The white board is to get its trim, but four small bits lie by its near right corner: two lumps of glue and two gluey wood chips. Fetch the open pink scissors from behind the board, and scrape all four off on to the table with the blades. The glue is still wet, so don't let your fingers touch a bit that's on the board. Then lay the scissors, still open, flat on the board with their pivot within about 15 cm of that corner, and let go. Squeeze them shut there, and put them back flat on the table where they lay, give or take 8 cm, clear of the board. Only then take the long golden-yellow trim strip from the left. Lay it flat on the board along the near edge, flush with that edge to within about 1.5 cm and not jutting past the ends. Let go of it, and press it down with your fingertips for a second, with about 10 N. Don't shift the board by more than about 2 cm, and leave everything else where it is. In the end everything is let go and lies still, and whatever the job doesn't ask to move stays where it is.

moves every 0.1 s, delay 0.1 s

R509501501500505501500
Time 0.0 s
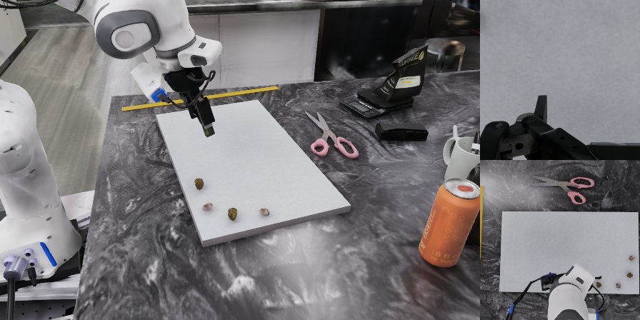C534 R479620456520597513456497590088e359521408

R518501502500510502500
R537502504501520503500
R555502506501528504500
R571504508501535505493
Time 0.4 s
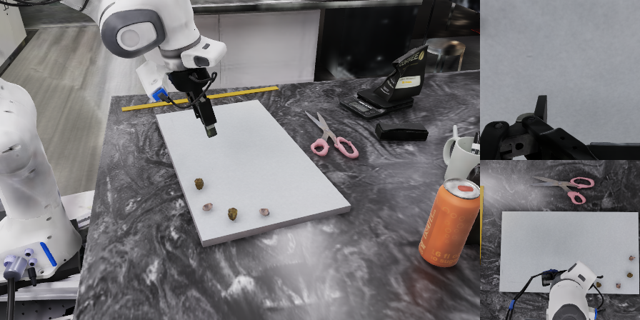C534 R483620456520597512466496594088e364520411

R582507510501539507493
R588510512502542507492
R591511512502543508500
R591511511501544508494
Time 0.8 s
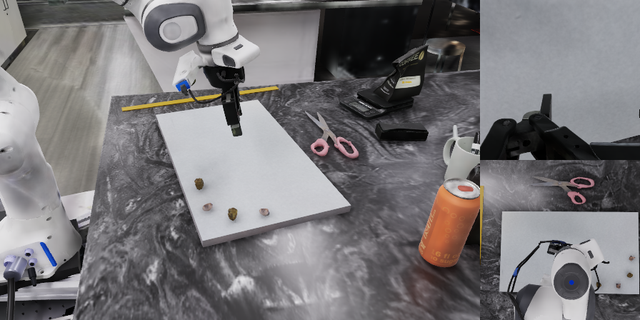C534 R502620458519598507505492600079e383516420

R590510510501544509500
R589509510501544510493
R588508509501544510500
R588508508500544510495
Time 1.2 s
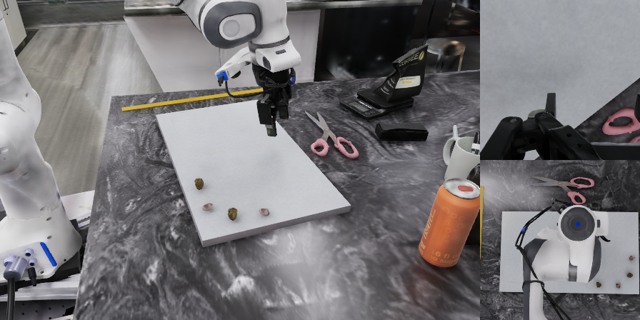C534 R526623461515599503548490587072e408519427

R588508508500544510500
R587508507500543509495
R586508507500542509500
R575508508500536508495
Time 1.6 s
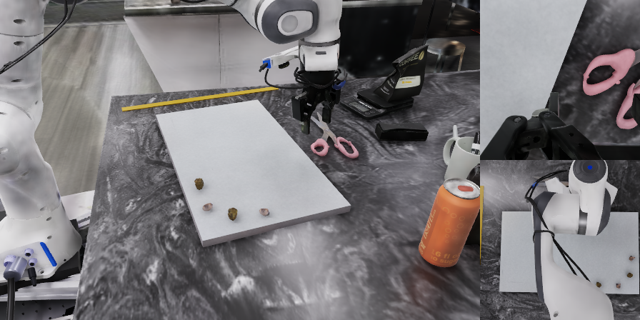C534 R549624463507600501581493558067e431530432

R564507510500531507500
R547506511501522505500
R534504511501516504500
R521502509501509503500
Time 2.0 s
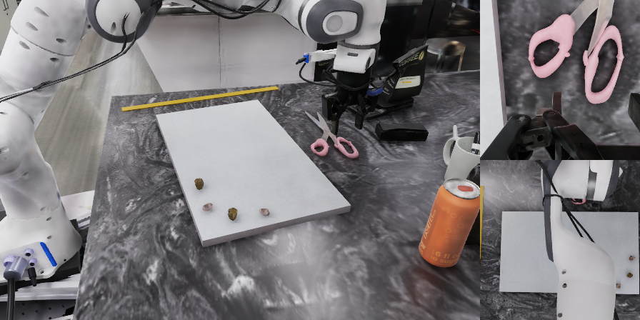C534 R566626464502600500595498532063e448545436

R511500506501505503500
R505499505500503502500
R502499503500502502500
R500499503
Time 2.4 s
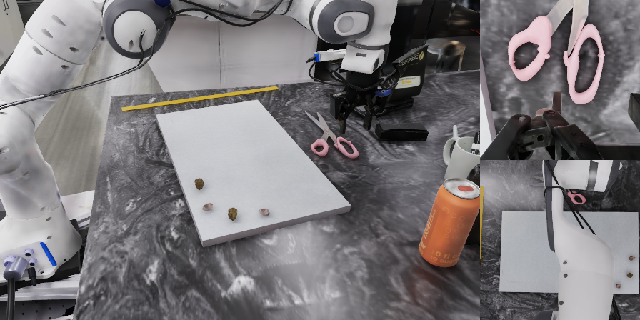C534 R570626465502600500596498528063e453552437

R498500502500502502500
hold
hold
hold
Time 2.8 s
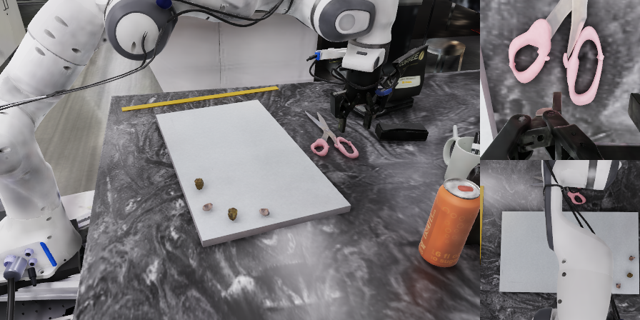C534 R570626466501600500596500527063e453553437

hold
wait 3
R500510498
R499520496
R499530494
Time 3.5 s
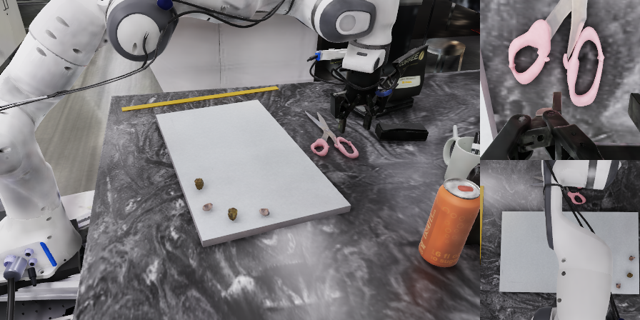C534 R570627465500600500597500526063e454554438

R500537494
R501535495
R501530496
R501522498
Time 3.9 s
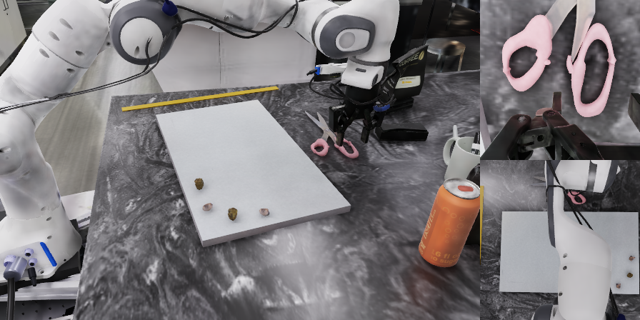C534 R569636464498600499597502525063e455555438

R501516499
R501512500
R501511500
R501511500
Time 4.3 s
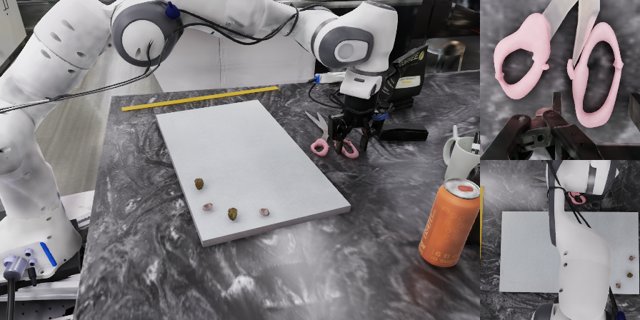C534 R569641464498600499597502525063e455556438

R501511500
R501510500
R501508500
R500507500501499498487
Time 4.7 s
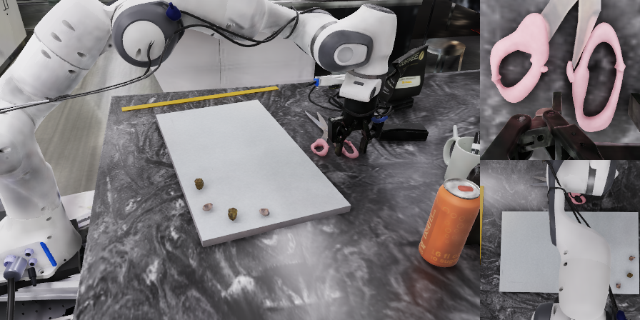C534 R569642464498600499597502525063e455556438

R500506499501499498487
R499506499501499499477
R495507498501499500487
R494507498501499500460
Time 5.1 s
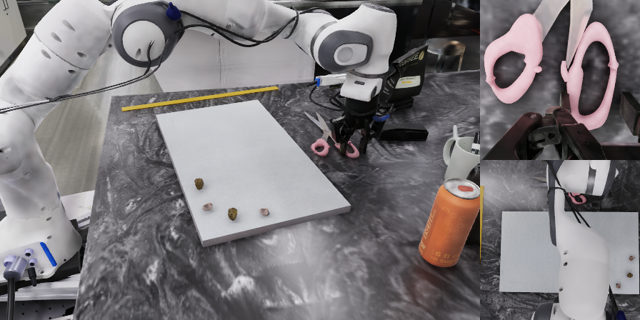C534 R571642464500600500597500525045e455556438

R494508498501499501460
R494508498500499501462
R494508498500499501462
R494508498500499501463
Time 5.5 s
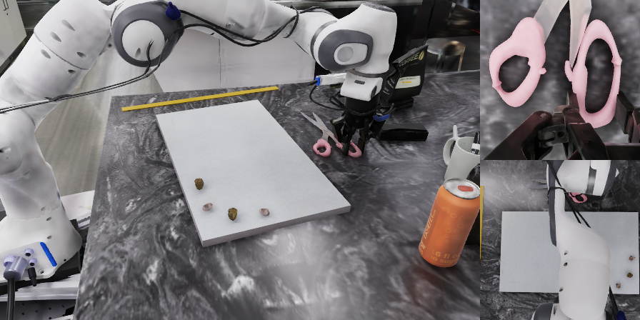C534 R571641464501600500597500525037e455556438

R494509498
R494508498
R494508498
R494508498
R494508498
R494497498
R494485498
R492471498
R490458498
R487458499500494501490
R484464499500489501490
R480476500500482501490
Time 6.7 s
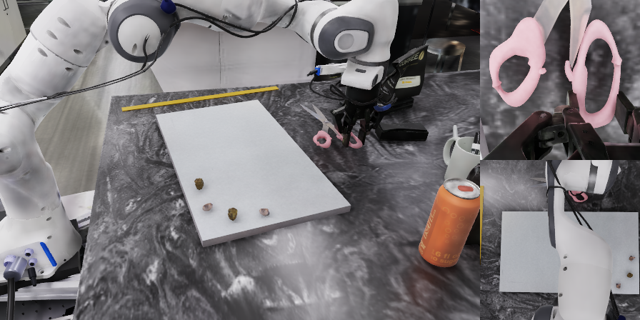C534 R570634464501600500597499526037e454554437

R477485500500477501490
R468490500500470501490
R461491500499464501490
R454490500499456500490
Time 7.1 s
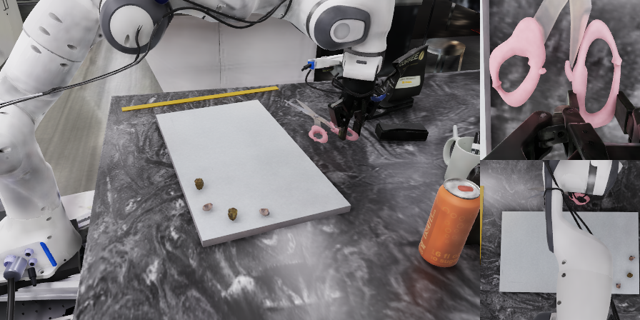C534 R566630465499600501589500546037e451549437

R448489499499450499490
R444489498499446498490
R441489497499445498490
R440490496499444497490
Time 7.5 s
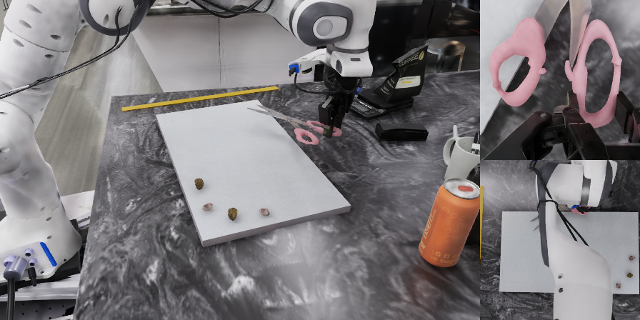C534 R555629467497600502559500580037e443540435

R440490495499443497490
R441491495498443496490
R441492495498442496490
R442493495498442495490
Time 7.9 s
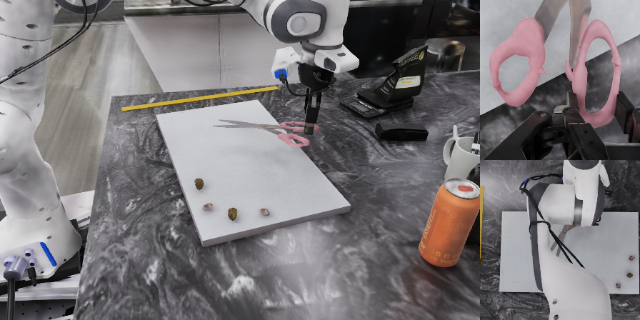C534 R541627469496600503510498600037e433531432

R443493495499442495490
R444494494499443495490
R445495494499443495490
R445496496500443495490
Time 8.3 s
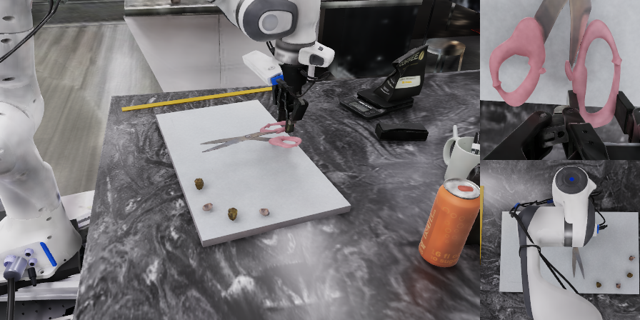C534 R527627470496600502456497590037e421524430

R445496497501443495490
R445497499502443496490
R446497498502444495490
R447497499502444495490
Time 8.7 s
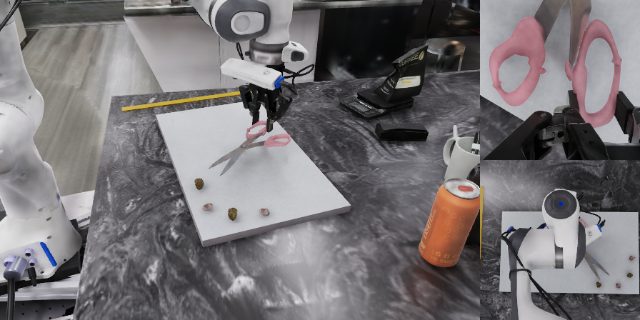C534 R512627471495600501415495553037e410520429

R447497499502444495490
R448497499502444495490
R450497499502445494490
R453499496502455494490
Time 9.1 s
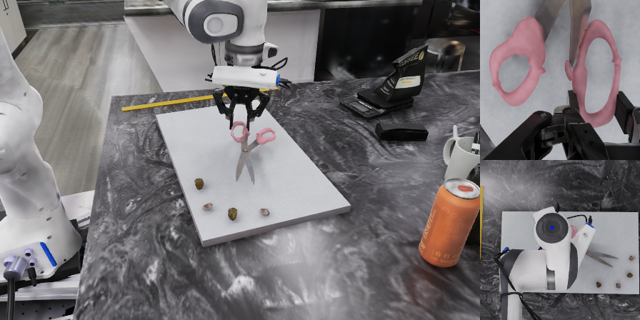C534 R498628472494600502400494501037e399517428

R456500494502464494490
R455503489501477494490
R454505486501486495490
R452507483501491495490
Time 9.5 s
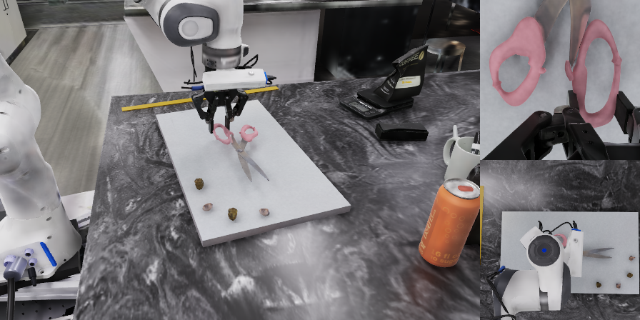C534 R486630471493600501405494470037e389516426

R452508482501494494490
R461505483501495494490
R469503486501496493490
R482499490501496493490
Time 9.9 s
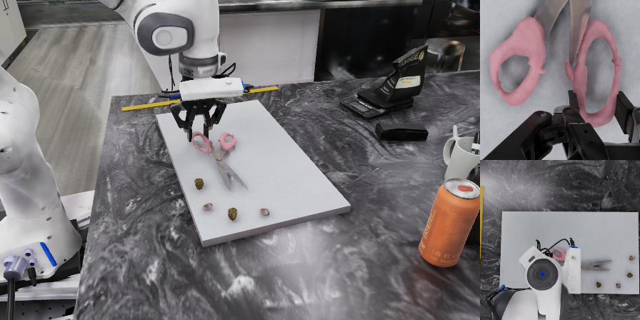C534 R473634468493600501406493467037e379516423

R491497494502496494490
R497496496502496494490
R500496498501496495490
R501496498501496495490
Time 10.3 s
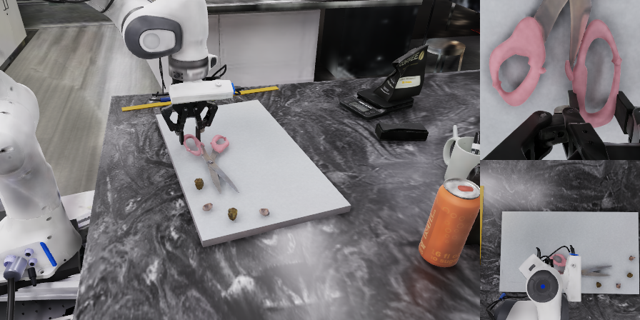C534 R469634466494600501406495467037e373517421

R501496499501496495490
R500496498501497496490
R499497498500498497490
R499498499
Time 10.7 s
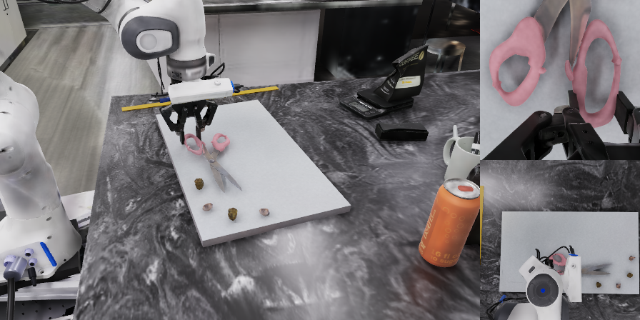C534 R469634466497600502407498464037e372517421

hold
hold
hold
hold
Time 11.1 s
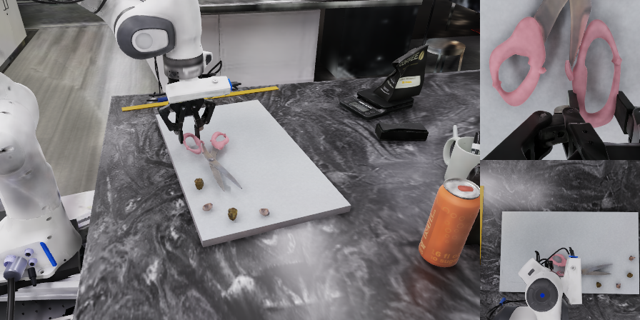C534 R469633466499600502407499464037e370517420

hold
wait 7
R502500500
R502499500
R502498500
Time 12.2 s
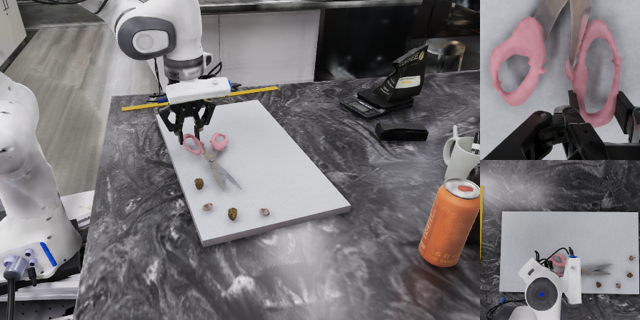C534 R469634466498600502407499464037e370517420

R502498500
R502499499
R501499499
hold
hold
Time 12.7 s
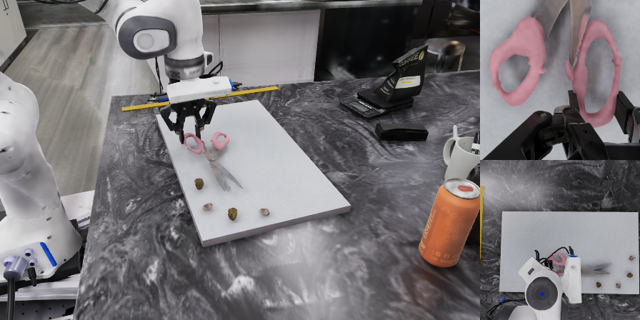C534 R469633466499600502407499464037e370517420

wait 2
R493504497
R487509495
R475509491
R465508487
R456504485
R449499484
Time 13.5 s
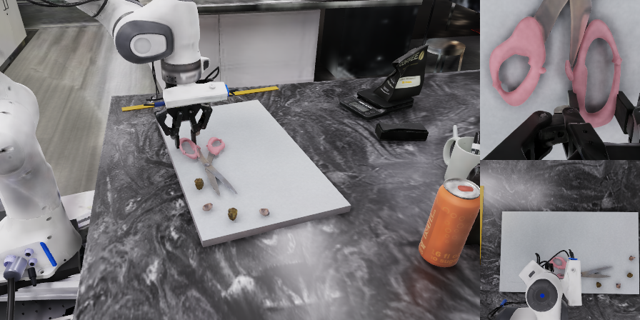C534 R466636464497600500407497463037e368518420

R445497484
R443497484503501499490
R458492490504502499490
R474487495504502499490
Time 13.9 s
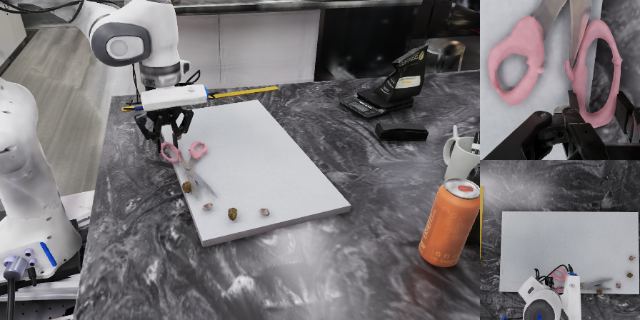C534 R454636459497600498407497463037e356522415

R496481502504501499490
R513477506504501500490
R531482504504501502490
R545487499503501503490
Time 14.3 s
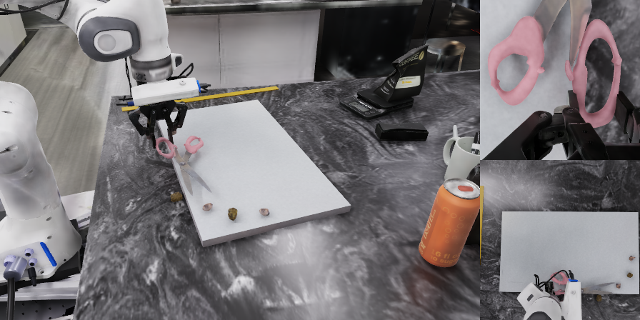C534 R454631459501600500407501464037e351524412

R561494493501500504490
R574500491501499504490
R583503491501498503490
R587505492501498503490
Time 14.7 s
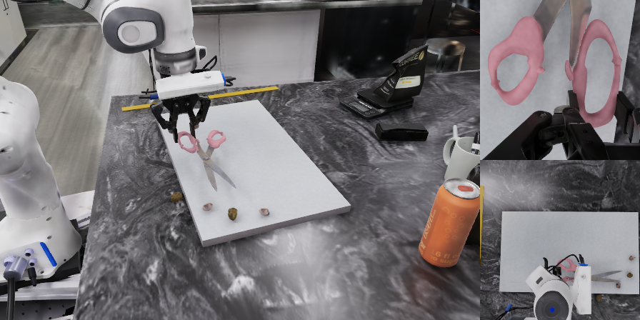C534 R470627457501600501406501466037e363519417

R584506493500498503490
R580506494500497503490
R564508495500497502490
R550511495501497501490
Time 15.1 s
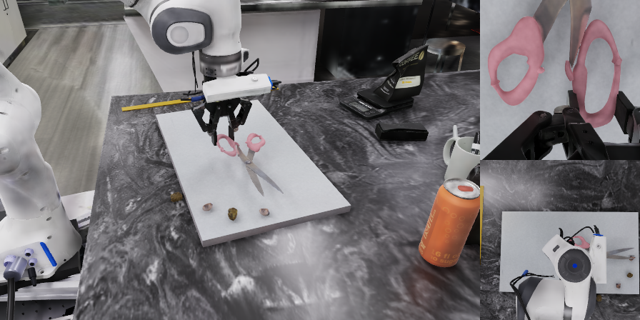C534 R493628454499600501406500466037e385516422

R527518494
R510523493
R493520489
R481515486
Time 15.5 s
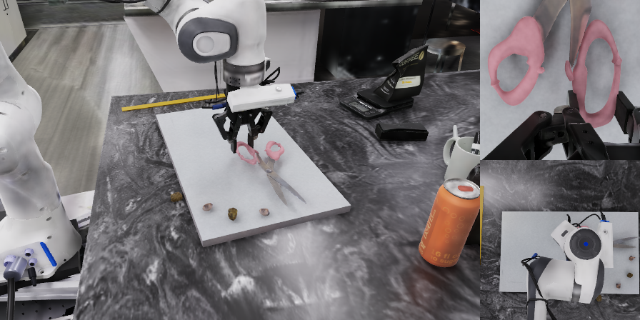C534 R502633452498600501406498466037e397516424

R470509480
R461504476
R455499473
R450497472501498498490
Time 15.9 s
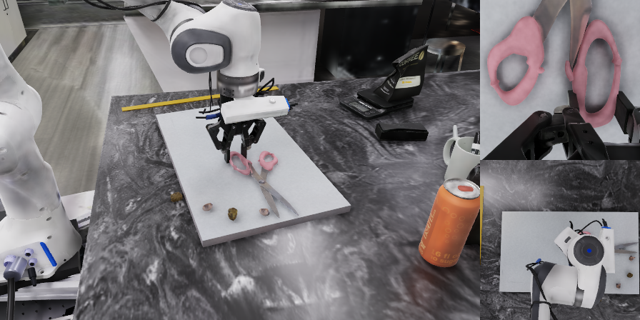C534 R496637448496600501406497466037e394516423

R448497472501498497490
R448497472501498497490
R448497472501498497490
R448497473501498497490
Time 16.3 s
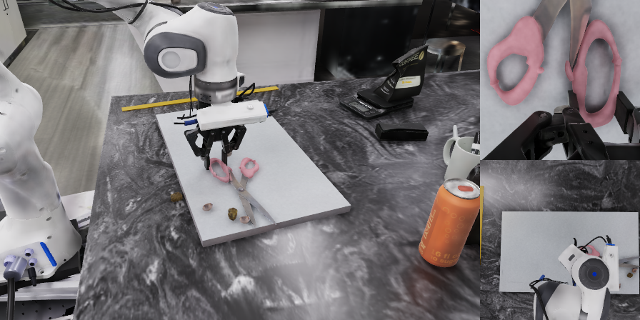C534 R485636441496600501406497466037e382516420

R448497473501498498490
R447497474502497498490
R446497474502497499490
R446497474502497499490
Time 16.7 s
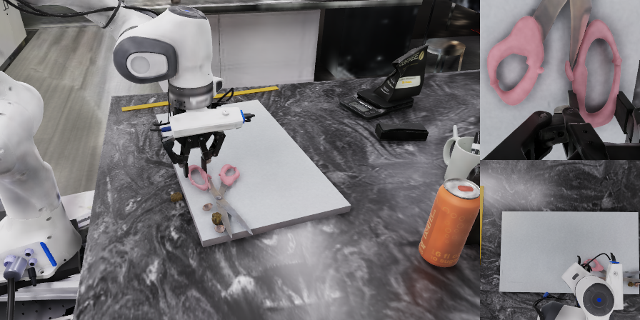C534 R474636433497600500406497466037e369518417

R451498478502498498490
R456498482502498498490
R467499489502497498490
R476499495502497499490
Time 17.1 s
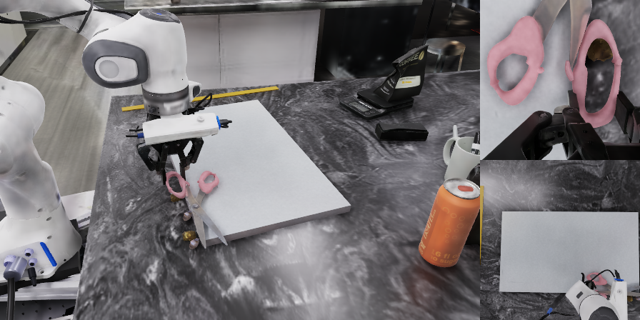C534 R463636427497600500406497467037e355522415

R484500498502497499490
R488500499502497500490
R489501499502497500490
R490501500502497500490
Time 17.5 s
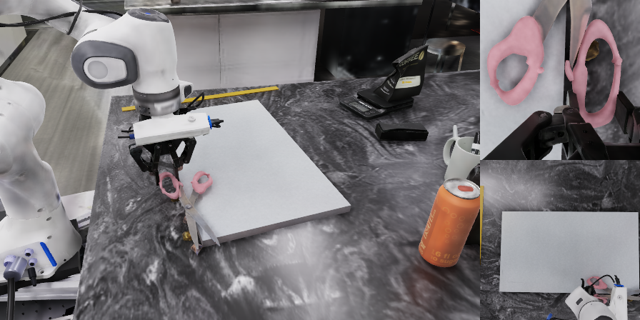C534 R460636426498600500406499466037e350525415

R491500500502498500490
R493499501
R496499501
R499499502
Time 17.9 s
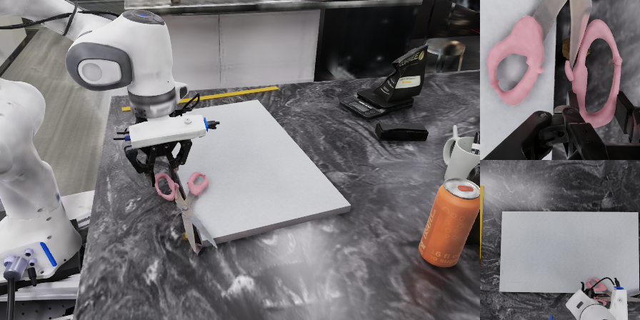C534 R458636425498600501407499464037e347526414

R500500502
R501500502
R501501502
hold
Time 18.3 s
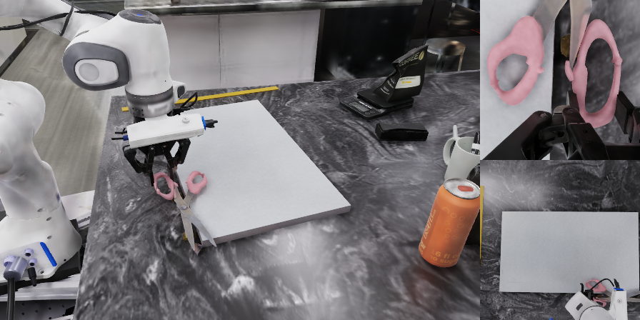C534 R458636426499600502407500464037e346527414

hold
hold
hold
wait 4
R502499500
